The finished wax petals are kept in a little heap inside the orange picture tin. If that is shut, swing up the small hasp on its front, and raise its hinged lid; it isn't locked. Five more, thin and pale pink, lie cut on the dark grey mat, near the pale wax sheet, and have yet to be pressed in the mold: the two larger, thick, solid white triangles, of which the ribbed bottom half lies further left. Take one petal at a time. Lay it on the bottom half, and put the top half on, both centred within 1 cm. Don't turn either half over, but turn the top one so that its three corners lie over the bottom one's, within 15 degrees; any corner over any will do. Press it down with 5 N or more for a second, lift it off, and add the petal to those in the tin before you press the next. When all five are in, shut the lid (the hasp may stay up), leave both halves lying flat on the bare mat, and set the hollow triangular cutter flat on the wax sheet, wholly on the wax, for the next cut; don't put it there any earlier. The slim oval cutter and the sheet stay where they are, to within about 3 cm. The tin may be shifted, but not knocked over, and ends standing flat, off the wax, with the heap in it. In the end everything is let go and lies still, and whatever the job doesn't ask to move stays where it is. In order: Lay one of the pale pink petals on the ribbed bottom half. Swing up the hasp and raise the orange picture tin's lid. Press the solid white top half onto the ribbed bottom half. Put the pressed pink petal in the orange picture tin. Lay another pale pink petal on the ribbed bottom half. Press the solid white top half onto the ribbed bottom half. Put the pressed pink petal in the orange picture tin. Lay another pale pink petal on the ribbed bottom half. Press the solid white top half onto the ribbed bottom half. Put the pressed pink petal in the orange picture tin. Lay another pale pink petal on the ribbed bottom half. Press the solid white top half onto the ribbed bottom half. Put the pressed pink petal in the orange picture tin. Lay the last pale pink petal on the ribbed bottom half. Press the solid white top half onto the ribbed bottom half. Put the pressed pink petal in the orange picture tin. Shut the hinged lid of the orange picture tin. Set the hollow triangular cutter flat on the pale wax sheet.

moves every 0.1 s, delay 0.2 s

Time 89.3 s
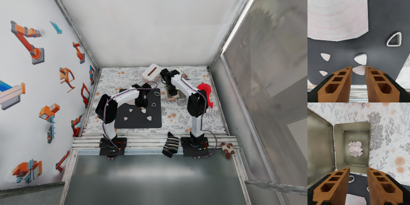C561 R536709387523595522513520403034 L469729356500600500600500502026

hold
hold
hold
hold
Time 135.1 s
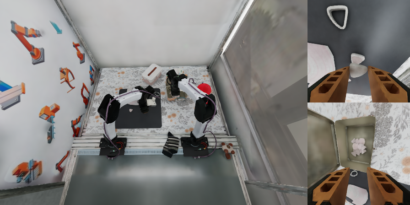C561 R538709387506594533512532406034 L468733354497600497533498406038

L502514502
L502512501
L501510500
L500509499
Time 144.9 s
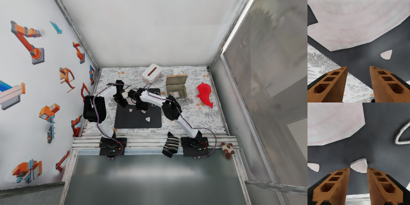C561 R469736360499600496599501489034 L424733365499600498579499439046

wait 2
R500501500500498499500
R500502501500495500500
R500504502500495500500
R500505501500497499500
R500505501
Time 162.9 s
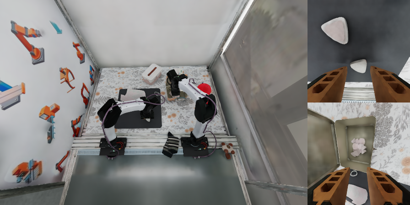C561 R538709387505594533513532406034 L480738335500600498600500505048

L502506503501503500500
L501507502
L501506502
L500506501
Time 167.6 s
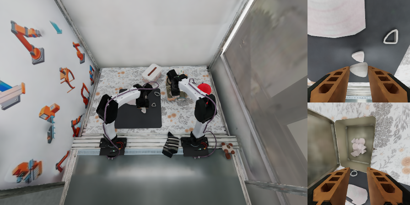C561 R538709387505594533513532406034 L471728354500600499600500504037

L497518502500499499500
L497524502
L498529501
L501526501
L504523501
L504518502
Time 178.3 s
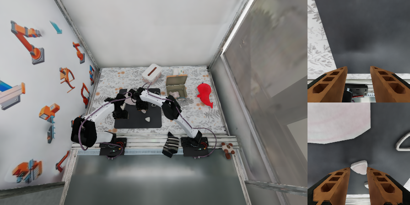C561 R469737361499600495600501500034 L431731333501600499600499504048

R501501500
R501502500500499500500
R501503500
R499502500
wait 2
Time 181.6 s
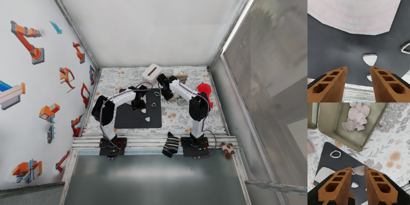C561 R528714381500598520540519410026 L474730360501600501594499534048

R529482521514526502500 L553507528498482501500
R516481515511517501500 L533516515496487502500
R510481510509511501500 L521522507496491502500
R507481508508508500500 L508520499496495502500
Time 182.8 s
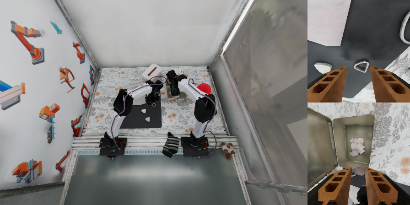C561 R538710386506595532513531406026 L491736370500600500586500552048

R498497502 L506503502
R498497501 L506500503
R498499500 L505497504
L504497504
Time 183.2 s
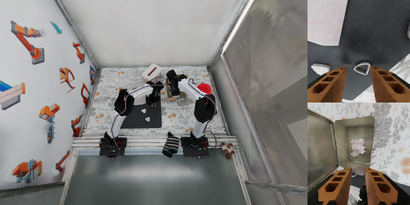C561 R538709387506594533513532406026 L492739369499600499586502551048

L503498502
L502499501
hold
hold
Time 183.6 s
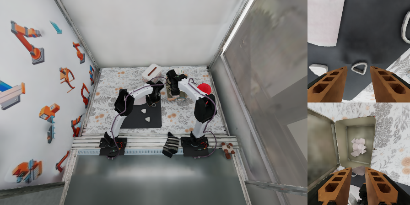C561 R538709387506594533513532406026 L493738370500600500586500551048

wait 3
R499507505
R498514510
R496527519
R495540527
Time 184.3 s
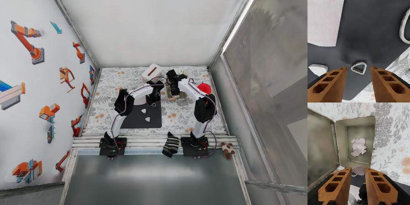C561 R538709387506594534513533406026 L493738370500600500586500551048

R496549529
R498549527
R498544522
R499544518500497501500
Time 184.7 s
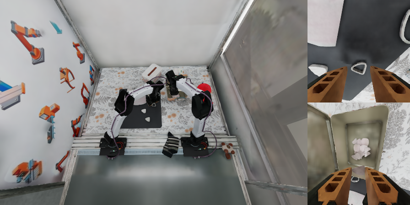C561 R537720394507594533511532406026 L493738370500600500586500551048

R500541511498497500500
R501539505496497500500
R500531501496497500500
R500526498496497500500
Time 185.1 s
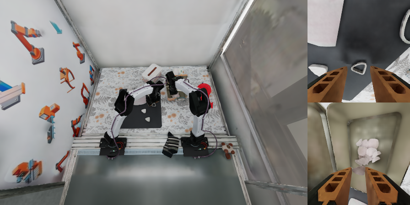C561 R537727400506593536510535407026 L493738370500600500586500551048

R500524496495497500500
R500523495495497499500
R500524494494497499500
R500524493494497499500
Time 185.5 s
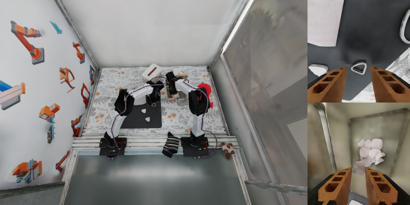C561 R537727401506593537510537408026 L493738370500600500586500551048

R500521493494497500500
R500513495496498500500
R499503499
hold
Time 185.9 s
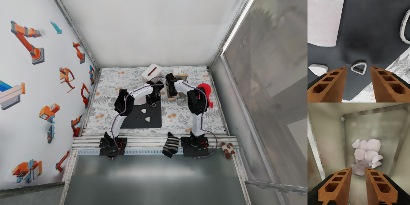C561 R538733399506594532513531406026 L493738370500600500586500551048

hold
hold
R500499500500500500514
R500498500500500500508
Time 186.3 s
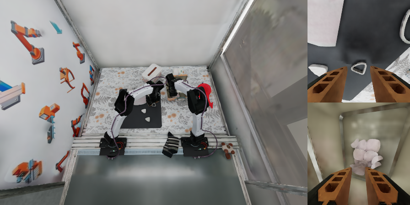C561 R537733399505595532513531406026 L493738370500600500586500551048

R499490497
R498481494
R497464487
R497446481
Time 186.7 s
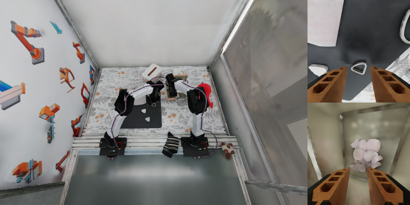C561 R538733399506595531514530406035 L493738370500600500586500551048

R498426471505501501500
R498413463510501502500
R501407466521502504500
R506411471529503505500
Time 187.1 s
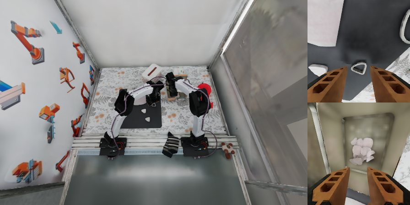C561 R536719394503594534515534407035 L493738370500600500586500551048

R507428494534504504500
R503439522539505505500
R497458544536505505500
R494470552532504505500
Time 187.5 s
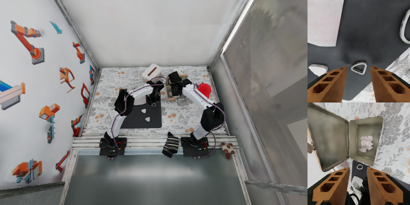C561 R536697387498581559513558420035 L493738370500600500586500551048

R492473553528502504500
R493479554525502504500
R496485544520502502500
R499485534517503502500
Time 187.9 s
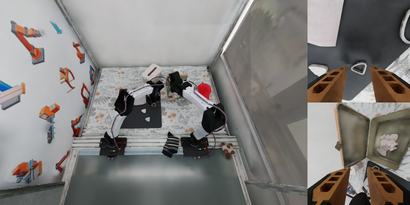C561 R533694402495564576510576436035 L493738370500600500586500551048

R500483522514502501500
R501483515511503501500
R503486509508503501500
R504489507506503500500
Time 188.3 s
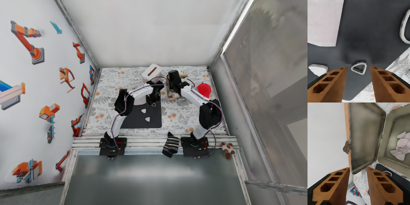C561 R532693407494558581509581443035 L493738370500600500586500551048

R504490506505503500500
R504490506505503500500
R504492505505502500500
R503494503503502500500
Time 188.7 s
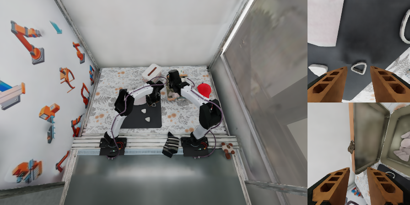C561 R532691408495555583508583445035 L493738370500600500586500551048

R502496501
R501498500
hold
hold
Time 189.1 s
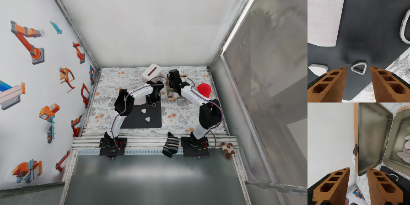C561 R533690409497554584508584446035 L493738370500600500586500551048

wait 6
R499498500500499500525 L502500495499511500500
R499498500500499500525 L504500491499522500500
R499504505500500500513 L504503491499521500500
R499510510 L502507493500516500500
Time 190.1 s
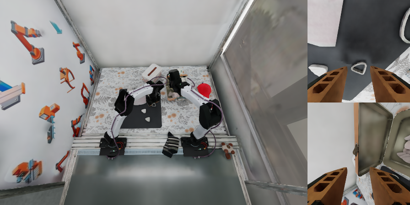C561 R533690409497554584508584446058 L493738370500600500588500547048

R498517516 L500508495500510500500
R497522520 L498510497500506500500
R496522522 L499508498500505500500
R494520523502498501500 L500507499500504500500
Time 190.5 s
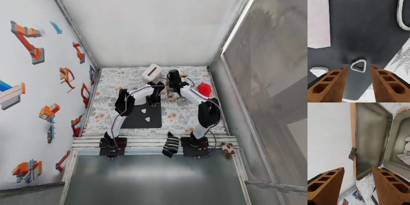C561 R534695412499555583508583445059 L493739368500600499593501537048

R494518508501497502500 L500506499500503500500
R494518493499497502500 L500506499500503500500
R496515475491497501500 L500506499500503499500
R498517460482497500500 L500506499500503500500
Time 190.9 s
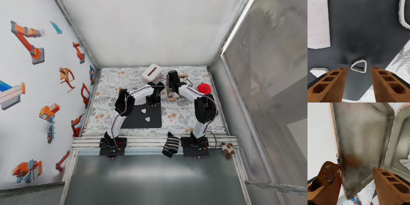C561 R534701416499555584507584446059 L493739368500600499593501537048

R504521448474498499500 L500506499
R506525441469498498500 L500504499
R511528440467499498500 L500503499
R515527441468499498500 L500502499
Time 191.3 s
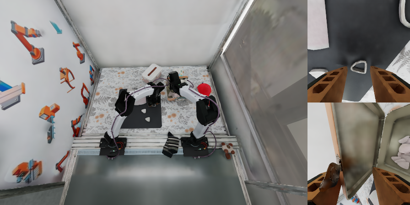C561 R536704406499567574509574433059 L493740368500600499594501535048

R512526443471499499500
R508525445475499500500
R505527453479500501500
R504530457481501501500
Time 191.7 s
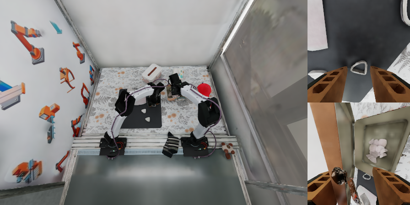C561 R538711395500582558512557419059 L493740368500600499594501534048

R504530463483501501500
R503527468486501501500
R502525474488501501500
R501526477488501500500
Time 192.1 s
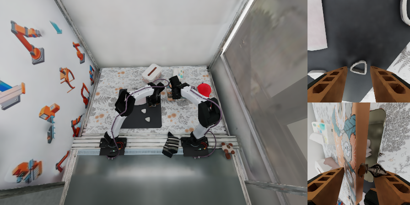C561 R540717388500588548512548413059 L493740368500600499594501534048

R501525480489501500500
R501527481489501500500
R501526481489501500500
R501522483491501500500
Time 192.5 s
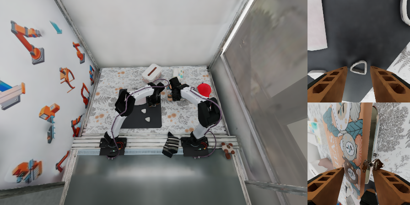C561 R540721386501590544512544411059 L493740368500600499594501534048

R500516485492501501500
R500514486493502501500
R500514487493501501500
R500514487493501500500
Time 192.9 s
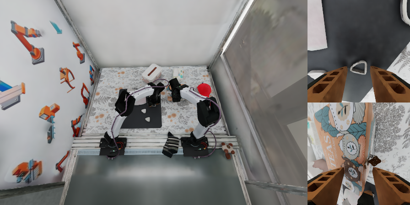C561 R540722385500590543512542410059 L493740368500600499594501534048

R501513488494501500500
R501509490495501500500
R501505493497501500500
R501503495
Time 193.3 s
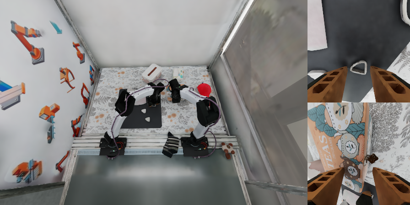C561 R540725384500592540510540409059 L493740368500600499594501534048

R501503495
R501503495 L500500500500500500495
R501503495 L499500500500500500495
R501503495 L499500500500500500492
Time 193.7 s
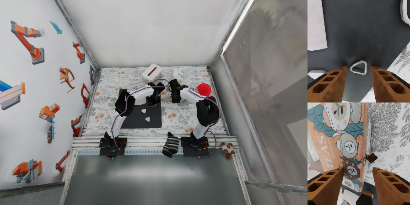C561 R540725384500592540509540409059 L493740368500600499594501534046

R501503495 L500500500500500500492
R501503495 L500499501501500499492
R501503495 L500499501501500499492
R501503495 L501499501501500499492
